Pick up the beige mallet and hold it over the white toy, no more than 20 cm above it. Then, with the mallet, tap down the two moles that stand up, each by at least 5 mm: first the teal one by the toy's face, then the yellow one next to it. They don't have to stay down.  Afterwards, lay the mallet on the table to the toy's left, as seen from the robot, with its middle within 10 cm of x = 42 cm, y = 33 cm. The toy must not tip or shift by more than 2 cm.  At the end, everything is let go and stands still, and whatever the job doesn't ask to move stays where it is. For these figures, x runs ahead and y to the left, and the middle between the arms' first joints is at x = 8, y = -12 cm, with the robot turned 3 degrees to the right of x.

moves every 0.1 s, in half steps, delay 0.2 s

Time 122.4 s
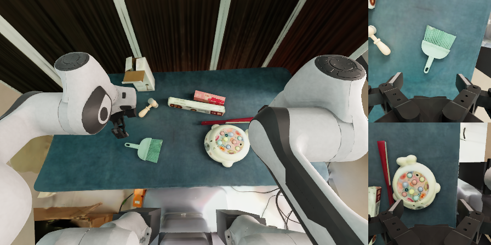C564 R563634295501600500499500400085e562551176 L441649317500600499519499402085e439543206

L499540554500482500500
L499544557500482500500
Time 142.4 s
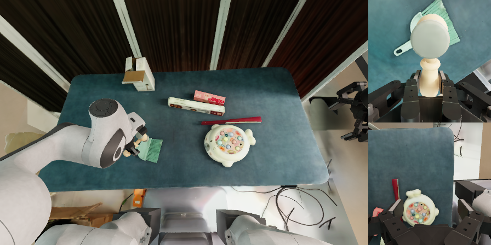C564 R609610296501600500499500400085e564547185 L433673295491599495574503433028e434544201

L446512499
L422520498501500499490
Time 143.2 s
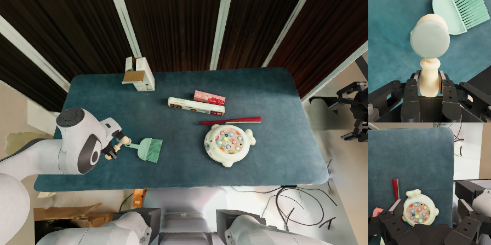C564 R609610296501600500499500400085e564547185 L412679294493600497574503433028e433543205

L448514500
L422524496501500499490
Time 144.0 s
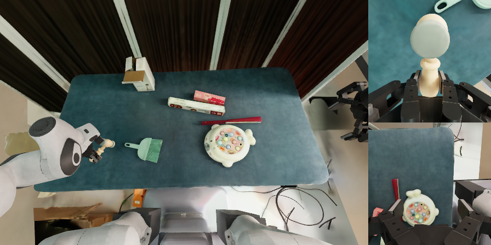C564 R609610296501600500499500400085e564547185 L391687292496600499574503433028e428543218

L472542504
L456554497
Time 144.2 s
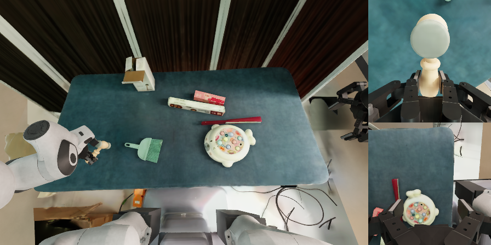C564 R609610296501600500499500400085e564547185 L389689292496600499574503433028e427543224

L469540501
L489528506
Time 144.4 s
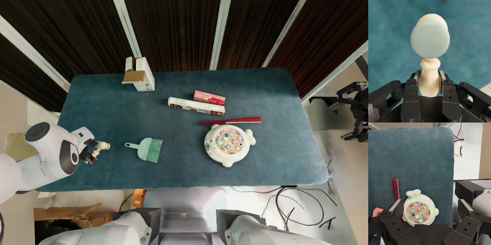C564 R609610296501600500499500400085e564547185 L384695291495600499574503433028e426544231

L494526503
L494530500
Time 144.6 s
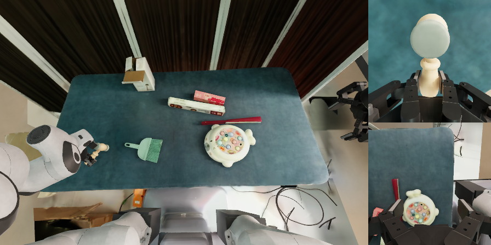C564 R609610296501600500499500400085e564547185 L383698292495600499574503433028e425546236

L494524503
L496516504
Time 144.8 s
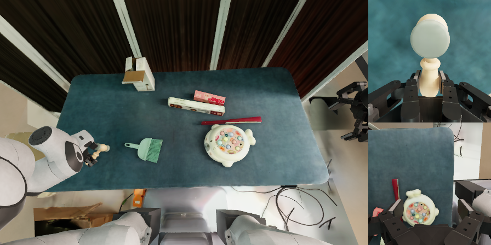C564 R609610296501600500499500400085e564547185 L383701292495600499574503433028e425547240

L497514503
L499514501
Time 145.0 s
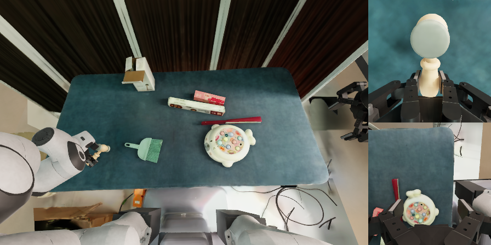C564 R609610296501600500499500400085e564547185 L382702292495600499574503433028e425547243

L499516501
L499518501
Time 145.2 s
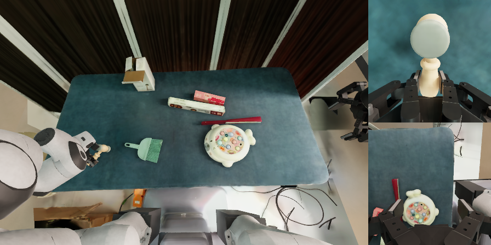C564 R609610296501600500499500400085e564547185 L382704292495600499574503433028e424548245

L499512504
L497506503
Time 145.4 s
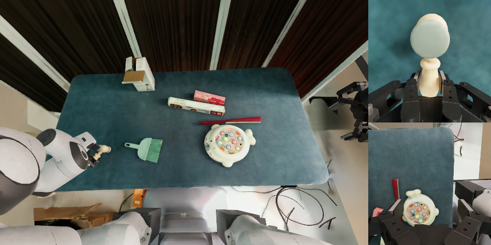C564 R609610296501600500499500400085e564547185 L382705292495600499574503433028e424549246

hold
hold
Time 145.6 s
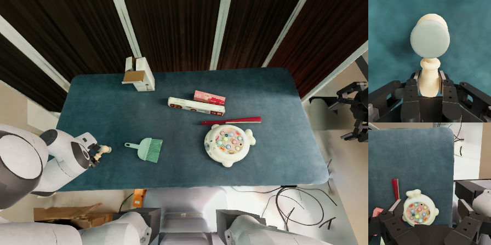C564 R609610296501600500499500400085e564547185 L382706292495600499574503433028e424549247

hold
hold
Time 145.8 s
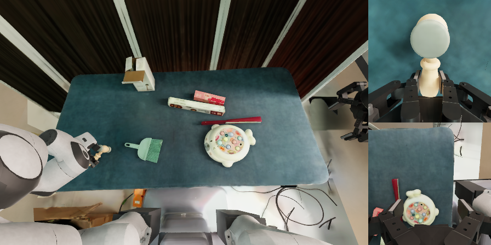C564 R609610296501600500499500400085e564547185 L382706292495600499574503433028e424549247

hold
hold
L500500500501502499540
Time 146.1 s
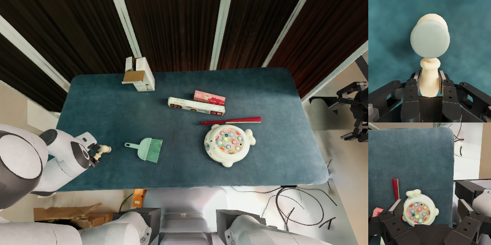C564 R609610296501600500499500400085e564547185 L382706292495600499574503433028e424549247

L500500500501500499540
L500488500500500500540
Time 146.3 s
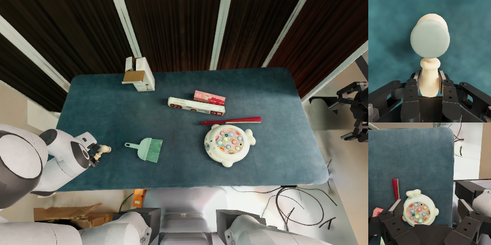C564 R609610296501600500499500400085e564547185 L382706292496600499574503433032e423549247

L501478501500502500540
L503450500500500500540
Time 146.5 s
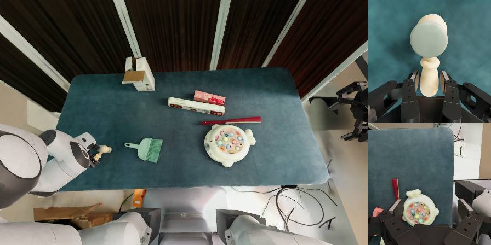C564 R609610296501600500499500400085e564547185 L382706292496600499574503432044e424549246

L501432496500498500533
L503414494500500500525
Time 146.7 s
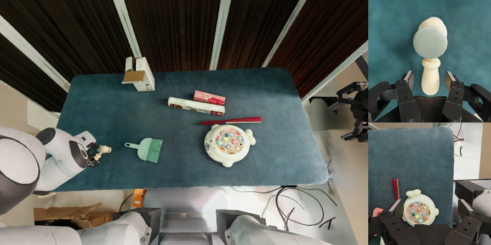C564 R609610296501600500499500400085e564547185 L382702293496600500573503432060e425547241

L504410496499500499517
L501416496499500499509
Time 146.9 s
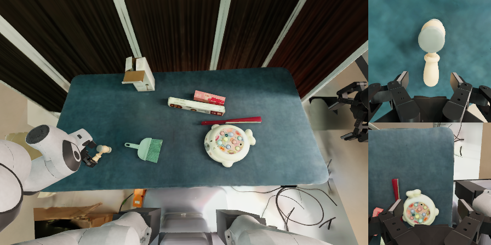C564 R609610296501600500499500400085e564547185 L382693293495600500574503432076e425544230

L500422497
L500448497
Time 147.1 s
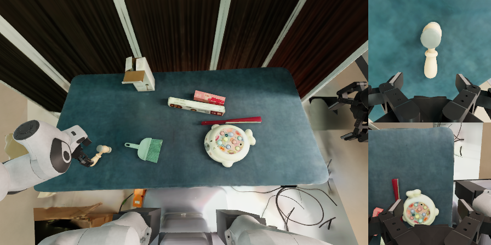C564 R609610296501600500499500400085e564547185 L382682292496600500574503432085e427543216

L503470497
L501492499
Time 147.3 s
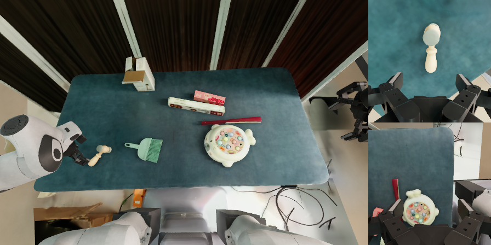C564 R609610296501600500499500400085e564547185 L382677292496600500574503432085e428543212

hold
hold
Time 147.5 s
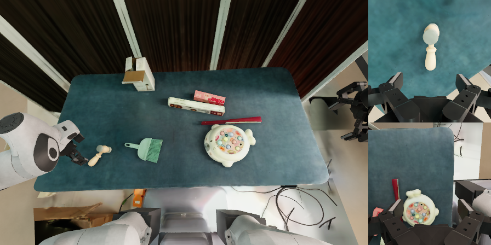C564 R609610296501600500499500400085e564547185 L382676292496600499574502432085e428543210

hold
hold
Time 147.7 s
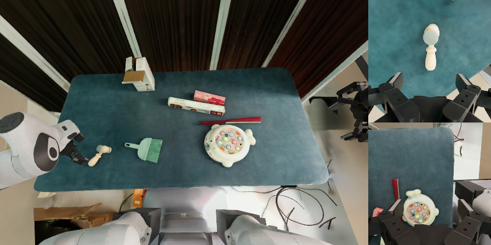C564 R609610296501600500499500400085e564547185 L382676292496600499574502432085e428543210

hold
hold
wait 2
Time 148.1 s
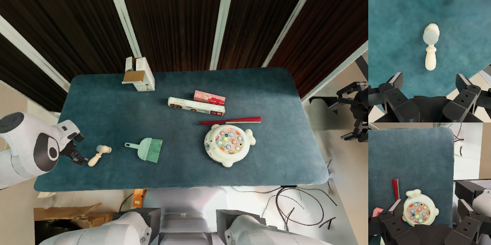C564 R609610296501600500499500400085e564547185 L382676292496600499574502432085e428543210

hold
hold
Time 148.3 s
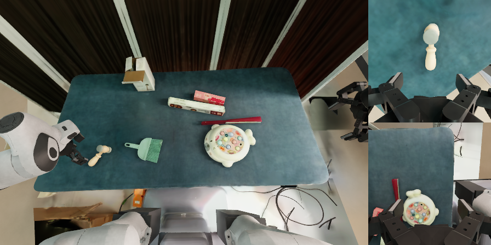C564 R609610296501600500499500400085e564547185 L382676292496600499574502432085e428543210

hold
hold
